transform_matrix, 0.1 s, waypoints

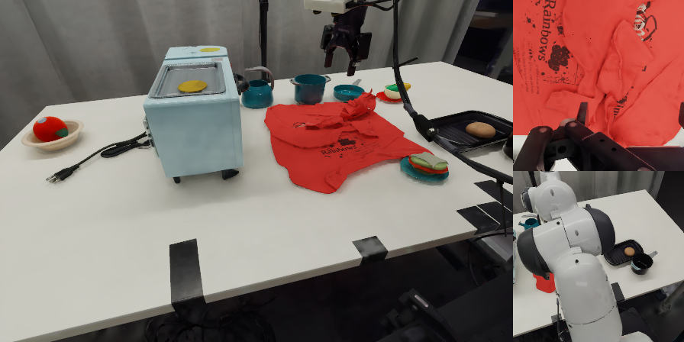R 714 -94 170, 1 4 -100, 99 11 1, 86. Camera 137 378 391, 73 -28 -62, -38 -93 -3
matrix: -0.105 0.994 0.007 0.714 0.994 0.105 0.036 -0.094 0.035 0.011 -0.999 0.170; gripper: 0.086

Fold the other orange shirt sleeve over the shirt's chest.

matrix: -0.157 0.988 -0.004 0.683 0.988 0.157 0.003 -0.108 0.003 -0.003 -1.000 0.191; gripper: 0.088
